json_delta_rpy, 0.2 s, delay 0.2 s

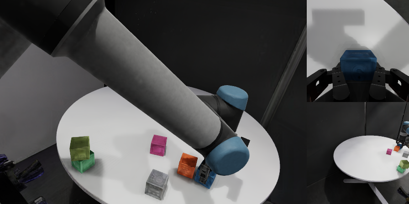R 599 -380 36, 0 0 -100, -100 0 0, 45. Camera 115 -449 515, 75 47 -47, 58 -81 10

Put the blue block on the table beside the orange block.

{"arm": {"position": {"x": 0.1, "y": -0.4, "z": 0.4}, "grip": 0.06}}
